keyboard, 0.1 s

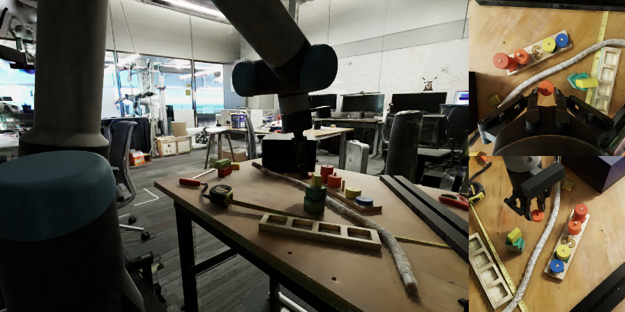R 180 173 613, 16 99 -4, -25 0 -97, 33. Camera 250, 0 21 98, 100 2 0

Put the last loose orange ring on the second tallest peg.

> d1 w1 e1 x32
